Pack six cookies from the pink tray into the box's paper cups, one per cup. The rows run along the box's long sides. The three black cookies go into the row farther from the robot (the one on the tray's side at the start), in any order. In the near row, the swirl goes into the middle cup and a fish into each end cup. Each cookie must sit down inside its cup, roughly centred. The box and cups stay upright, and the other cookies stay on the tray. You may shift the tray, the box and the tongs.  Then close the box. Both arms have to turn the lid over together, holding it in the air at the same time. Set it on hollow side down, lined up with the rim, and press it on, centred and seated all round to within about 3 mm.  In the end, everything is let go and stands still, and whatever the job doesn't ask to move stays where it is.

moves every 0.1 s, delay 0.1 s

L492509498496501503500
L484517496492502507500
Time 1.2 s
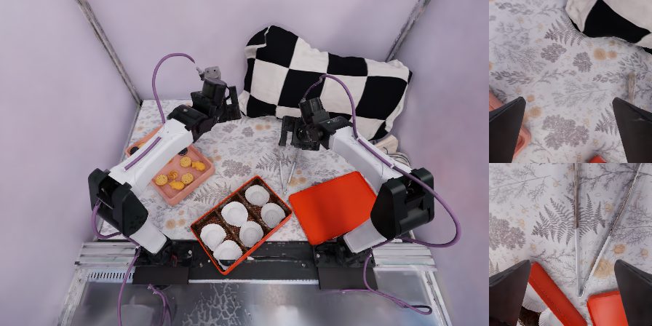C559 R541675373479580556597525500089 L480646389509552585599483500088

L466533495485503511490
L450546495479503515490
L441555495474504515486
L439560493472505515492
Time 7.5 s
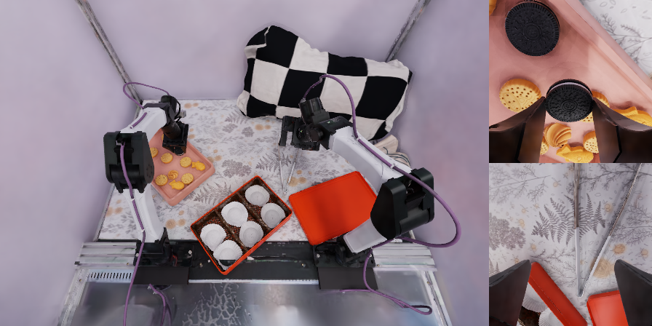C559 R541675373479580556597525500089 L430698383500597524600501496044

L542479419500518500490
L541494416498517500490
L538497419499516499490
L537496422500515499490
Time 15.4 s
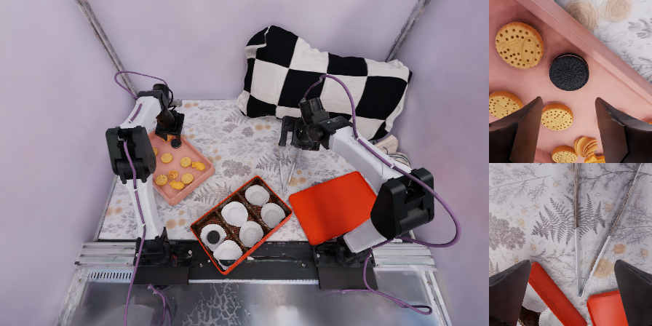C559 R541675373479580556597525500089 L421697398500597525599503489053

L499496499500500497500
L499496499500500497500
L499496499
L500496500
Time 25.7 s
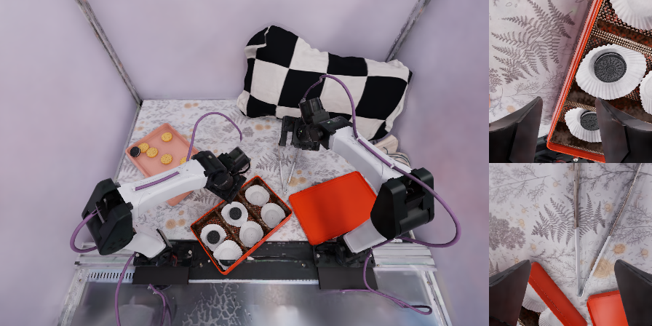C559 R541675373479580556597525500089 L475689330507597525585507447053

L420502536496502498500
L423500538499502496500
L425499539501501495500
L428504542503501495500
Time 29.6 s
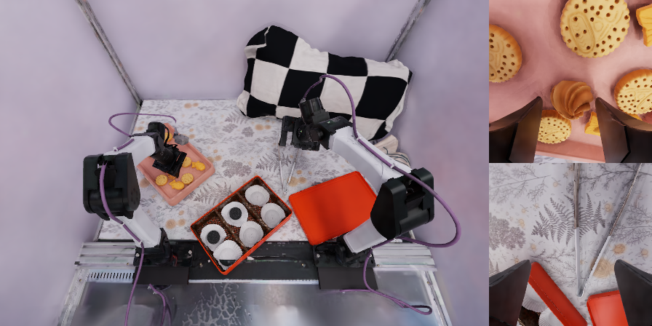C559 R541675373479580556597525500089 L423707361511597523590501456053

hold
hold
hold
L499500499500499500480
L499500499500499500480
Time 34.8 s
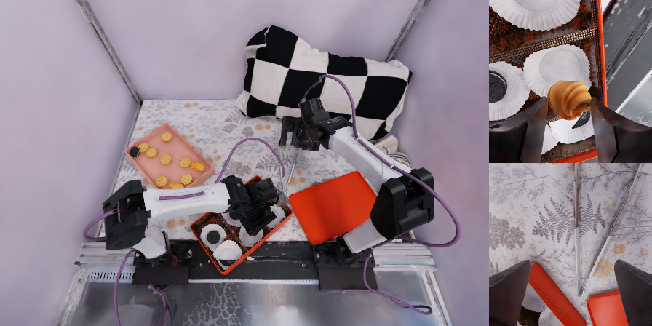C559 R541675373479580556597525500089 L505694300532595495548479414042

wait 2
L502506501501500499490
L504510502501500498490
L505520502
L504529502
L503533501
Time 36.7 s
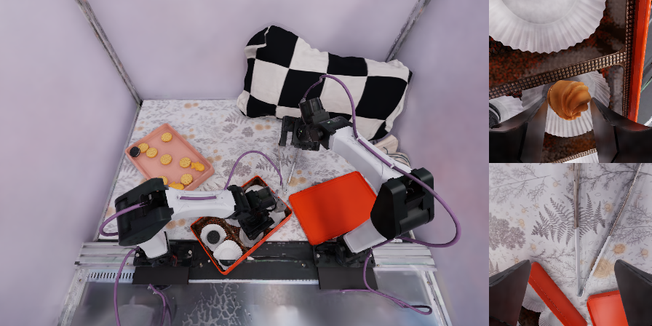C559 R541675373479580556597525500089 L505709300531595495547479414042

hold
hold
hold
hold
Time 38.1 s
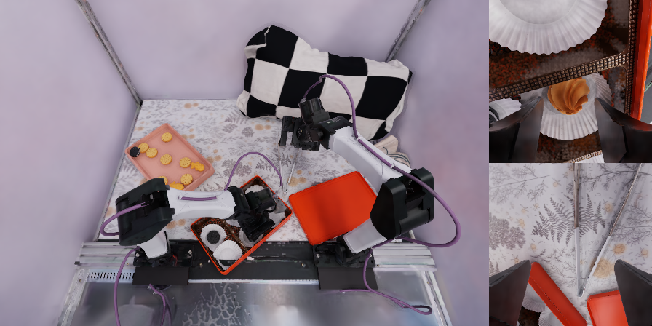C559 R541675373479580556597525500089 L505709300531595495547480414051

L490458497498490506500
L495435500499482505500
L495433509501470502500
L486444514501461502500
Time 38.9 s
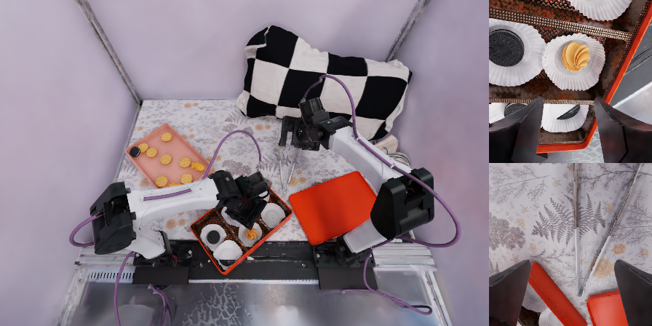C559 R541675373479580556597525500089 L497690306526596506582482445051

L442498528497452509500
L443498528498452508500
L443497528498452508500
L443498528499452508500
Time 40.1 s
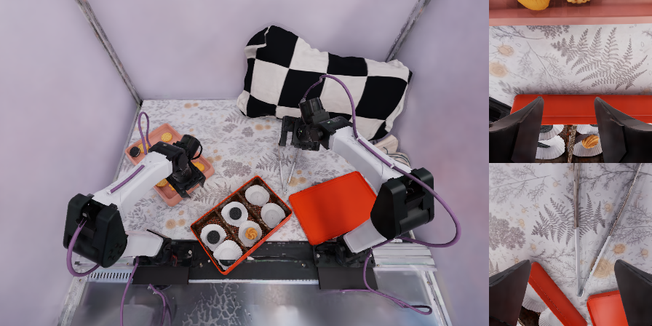C559 R541675373479580556597525500089 L450691336491598515568495573051

L447502531501453507500
L449505531502454508500
L459506524501464507500
L468505519501473506500
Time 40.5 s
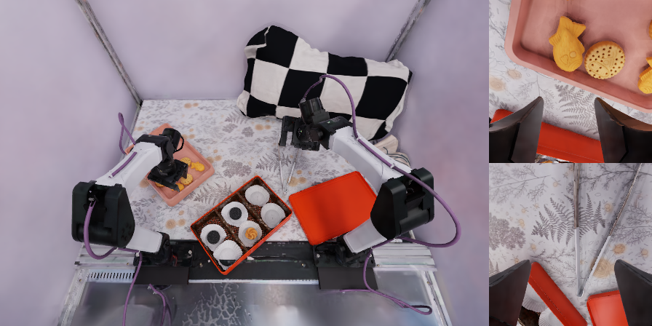C559 R541675373479580556597525500089 L435694344480598507530499595051

L480500514502484504500
L487496511502490503500
L492494508502494503500
L493493507502496503500
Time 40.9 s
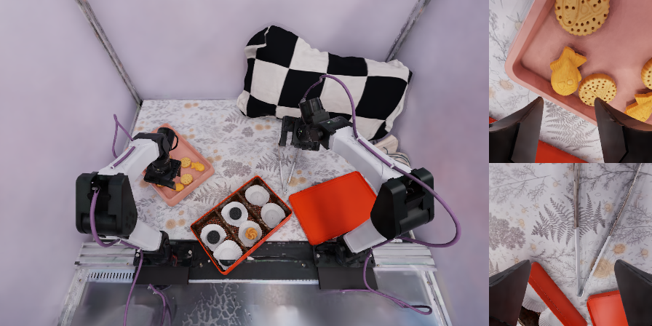C559 R541675373479580556597525500089 L430697346477597503515500599051

L493493506501496503500
L493494506501497503500
L494495504501497503500
L495498499
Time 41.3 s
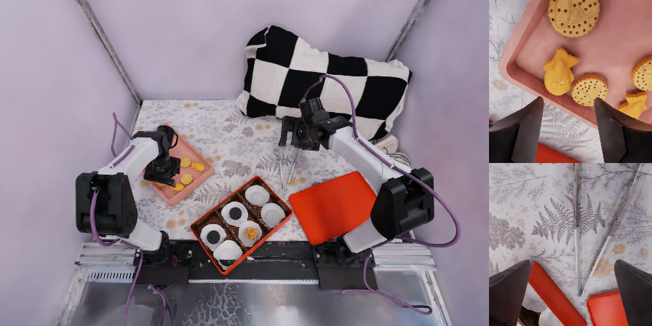C559 R541675373479580556597525500089 L429695349476597505512497599051

L497499496
L499500496
L500500497
hold
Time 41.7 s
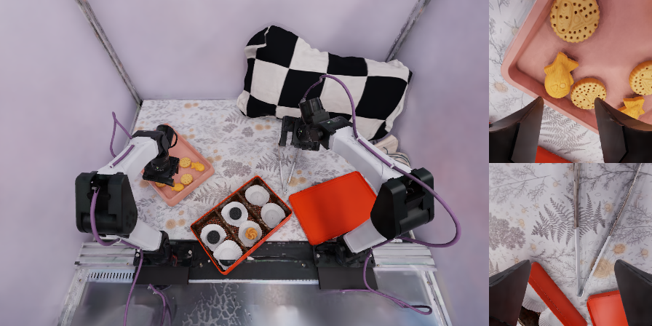C559 R541675373479580556597525500089 L428695348474597504511498599051

hold
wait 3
L499505501501501499500
L498509501
L495516499
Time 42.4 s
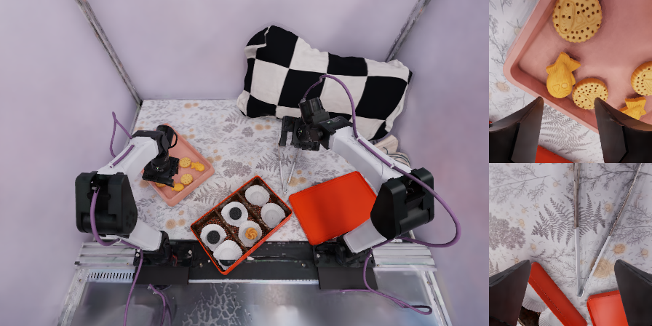C559 R541675373479580556597525500089 L428695348474597504511499599051

L494523497
L494527494
L496526496500503499500
L497524499500503499500
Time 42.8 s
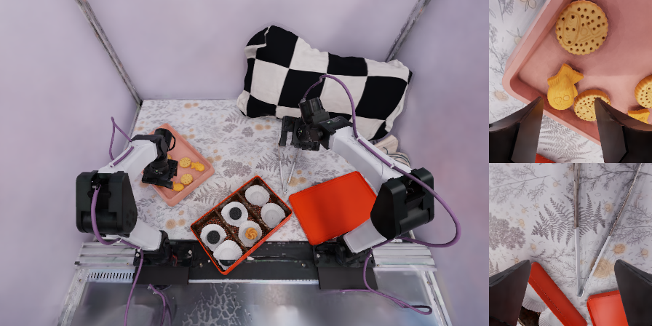C559 R541675373479580556597525500089 L426700347474597503509499600051

L497523500500503499500
L498520498500503499500
L498517496499503499500
L500512495499503499500
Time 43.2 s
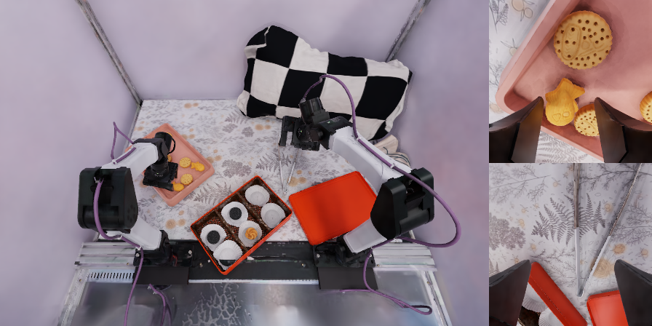C559 R541675373479580556597525500089 L425704348474597503509499600051

L500509496
L501509496
L501508495
L501508495
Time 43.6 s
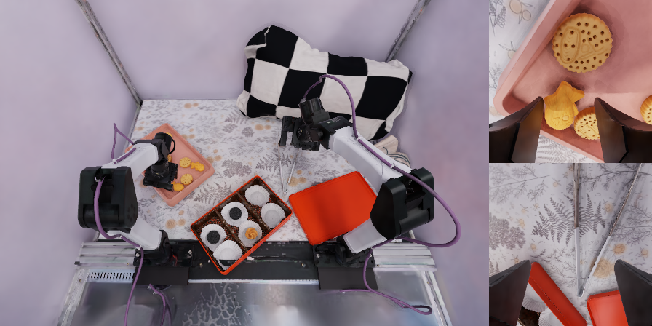C559 R541675373479580556597525500089 L425705348474596504509499600051

L501508495
L501507495
L501504497
L501502499
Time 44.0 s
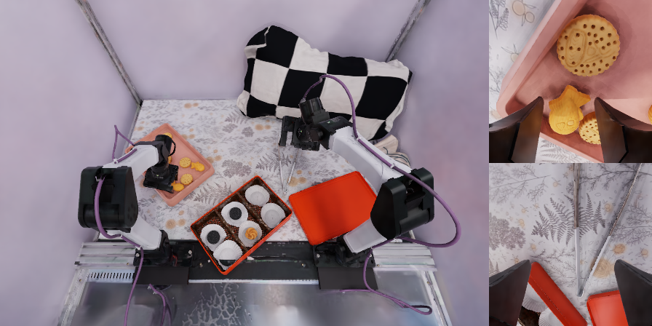C559 R541675373479580556597525500089 L425706347474597503511500599051

hold
hold
hold
hold
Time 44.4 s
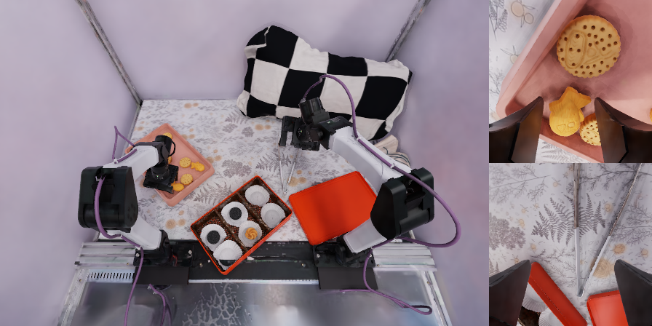C559 R541675373479580556597525500089 L425707347475597503512500599051

hold
hold
hold
L500499500500500500469
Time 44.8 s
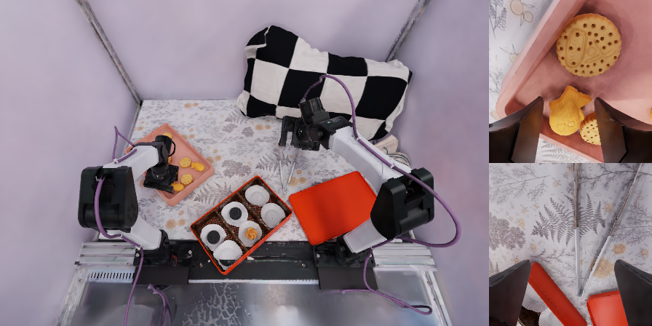C559 R541675373479580556597525500089 L425707347475597503512500599051

L500499500500500500469
L500499500500500500477
L500499500500500500480
L500499500500500500480
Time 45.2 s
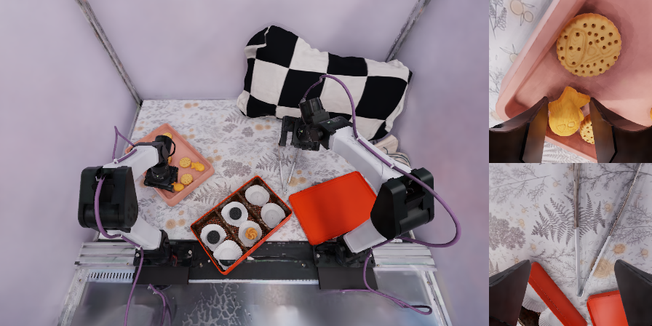C559 R541675373479580556597525500089 L425707347475597503512500599040

L500499500500500500480
L502491495498500500490
L504484491496501500490
L513467485497510499490
L521450485499520497490
L531445479502534496490
L538450474504543494490
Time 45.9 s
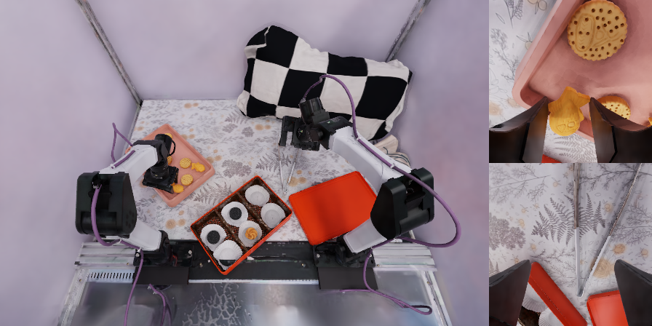C559 R541675373479580556597525500089 L427700343476597503520502598040

L542469464502548494490
L544483459501549495490
L546496452499549496490
L546501451499549496490
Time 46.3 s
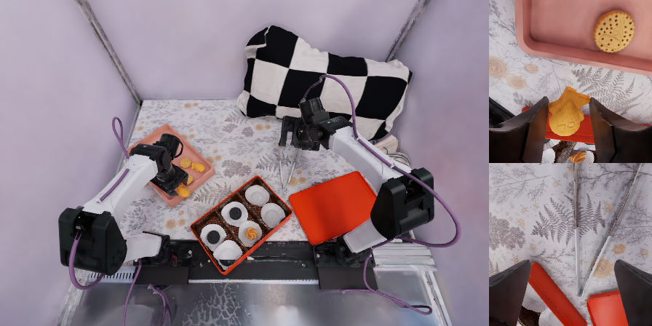C559 R541675373479580556597525500089 L440689334486597518560494580040

L546500453500548495490
L546499455501548495490
L547499456502548494490
L547500456502548494490
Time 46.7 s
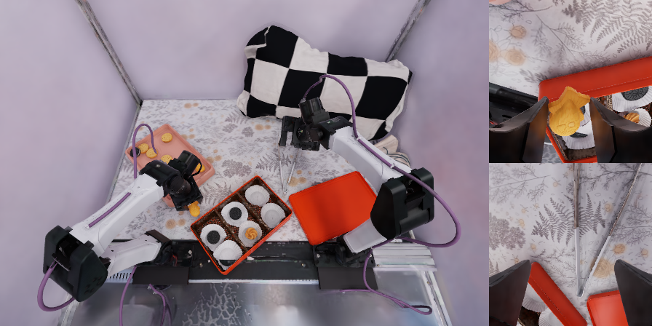C559 R541675373479580556597525500089 L455689319500598522591491541040

L547500456502547494490
L549499458503547493490
L552500460504547491490
L553500460504548490490
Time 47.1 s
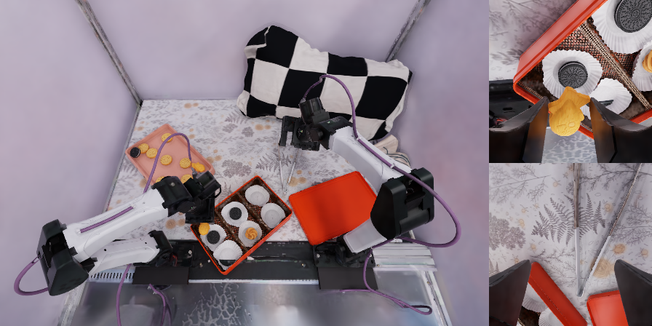C559 R541675373479580556597525500089 L467690304514597518599487492040

L553505460503547490490
L553508460503547490490
L543509468502537491490
L534508476501528493490
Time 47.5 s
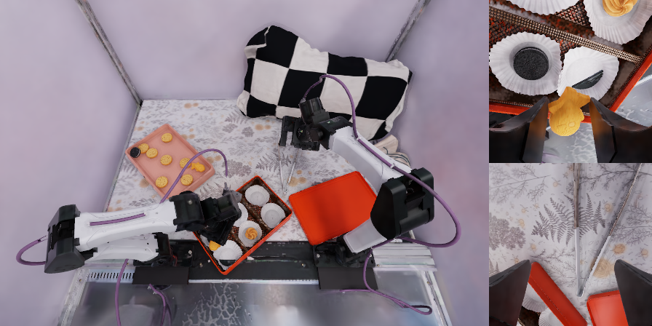C559 R541675373479580556597525500089 L481693290526596509581483444040

L523503487501516494490
L516501493501509495490
L512498496500505495490
L511498497500504495490
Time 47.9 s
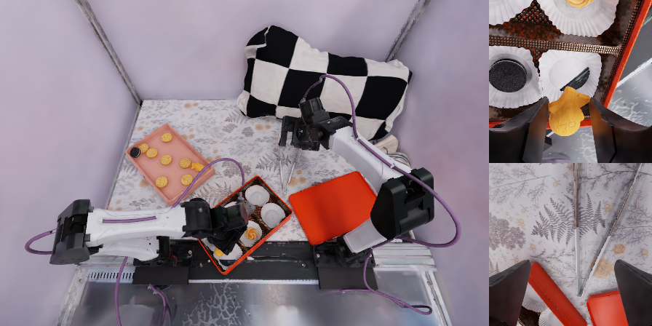C559 R541675373479580556597525500089 L484694287528596506574482435040

L510498497500503496490
L509498497500503496490
L508498497500502497490
L506499498500502498490
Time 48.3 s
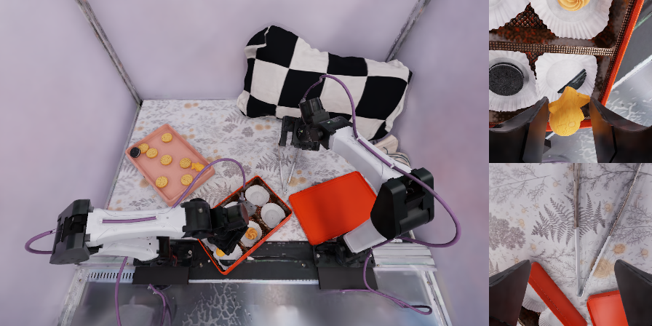C559 R541675373479580556597525500089 L485694287530595506572481434040

L503499499
hold
hold
hold
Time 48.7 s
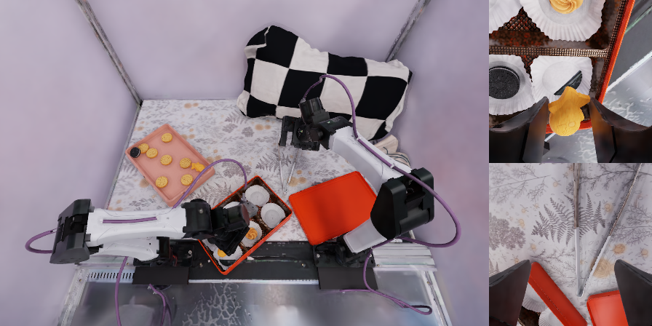C559 R541675373479580556597525500089 L486694287532595505571480433040

L503504500500500498490
L506509501
L506519501500500497490
L504527501
L502529500
L503525500
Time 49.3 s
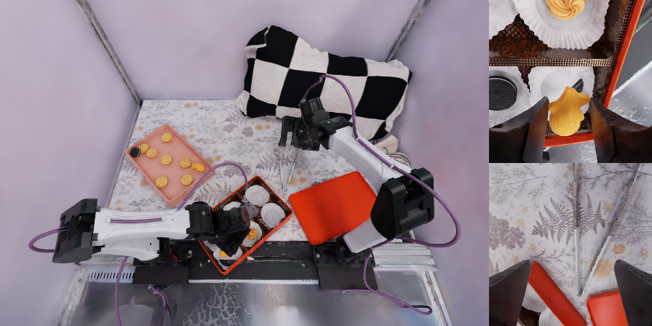C559 R541675373479580556597525500089 L487701287532595505571479433040

L504521500500500498490
L503520501
L501516500500499500490
L499513500
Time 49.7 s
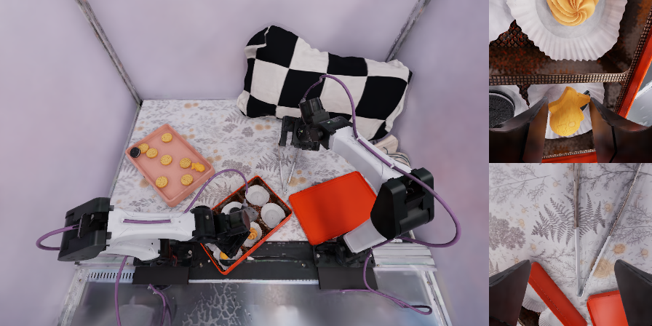C559 R541675373479580556597525500089 L487707287532594504571479432040

L499507500
L499504501
L498503501
L498502501
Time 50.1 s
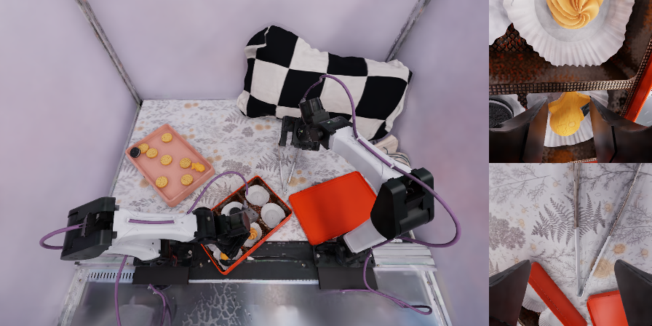C559 R541675373479580556597525500089 L487708286533594504570479432040

L498502500
L497502500
L497502500
L498502501
hold
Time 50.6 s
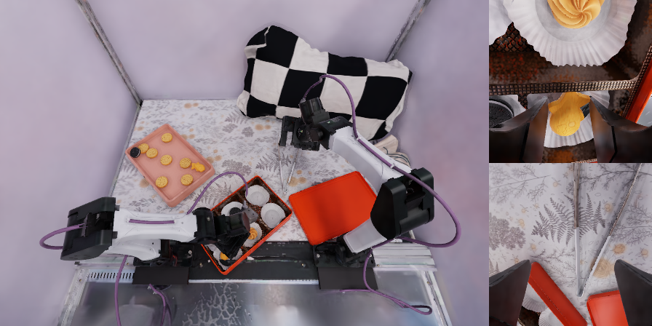C559 R541675373479580556597525500089 L487709286533594504570479432040

hold
hold
L500500500500499501514
L500500500500499501509
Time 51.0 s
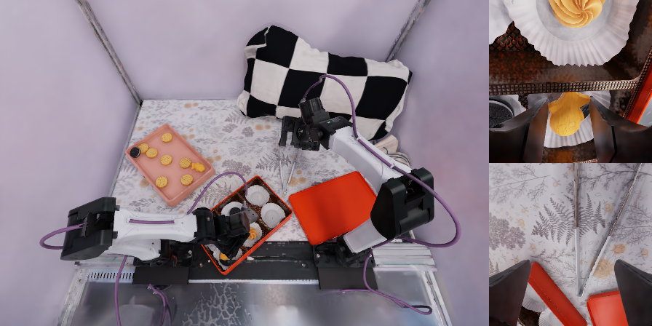C559 R541675373479580556597525500089 L487709286533594504570479432040

L500500500500500501508
hold
hold
hold
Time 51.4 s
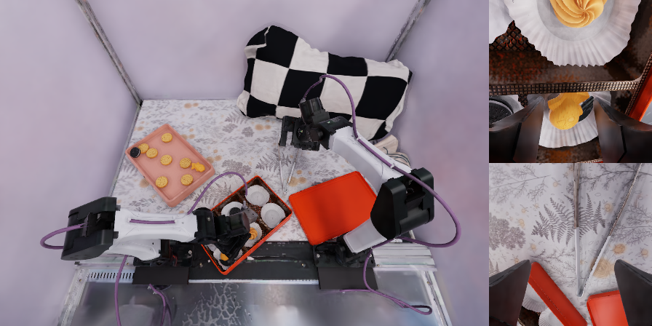C559 R541675373479580556597525500089 L487709286532595504571479433049

L493489499500501503500
L485479498499502507500
L484453501502510508500
L488429505505517507500
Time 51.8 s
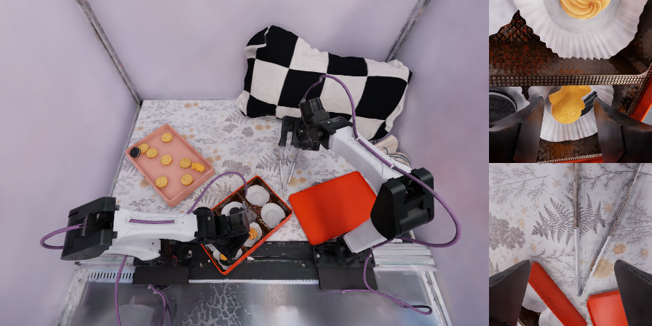C559 R541675373479580556597525500089 L485707286528596504572481433049

L482437531508528505500
L470459555509535507500
L452488574509536511500
L448499577507538512500
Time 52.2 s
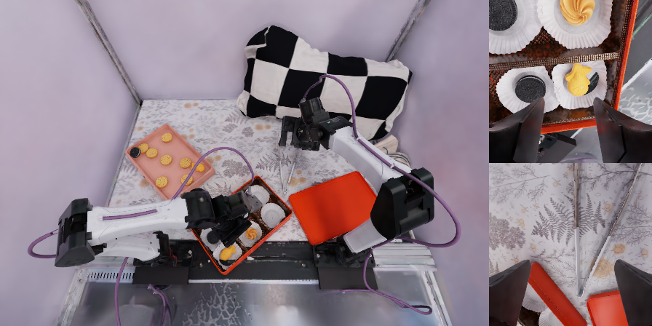C559 R541675373479580556597525500089 L481690301526596507558491419049

L455499574504541508500
L461497574503542505500
L464496575502542502500
L465496574501542500500
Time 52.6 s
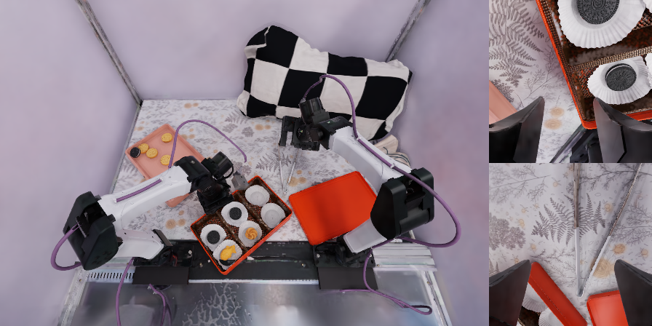C559 R541675373479580556597525500089 L466691326518598504535498406049

L466496575501541497500
L466496574501540496500
L467501573501537494500
L469506571501535492500
